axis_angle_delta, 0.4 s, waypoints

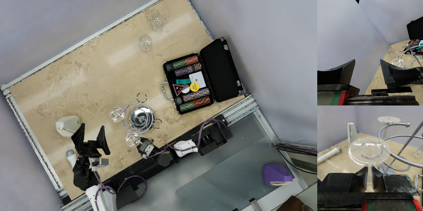R 168 58 164, 90 45 -1, 44 -89 7, 13. L 287 155 403, 50 -80 33, -47 -57 -67, 87. Camera 174 -78 1572, 5 -4 -100, -52 -86 1

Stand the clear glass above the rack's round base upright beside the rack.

right position: -0.8 1.4 1.0; rotation: 0.76 0.00 0.65 2.1; gripper: 0.0
left position: 0.0 0.0 0.0; rotation: -0.62 0.02 0.79 0.1; gripper: 8.8
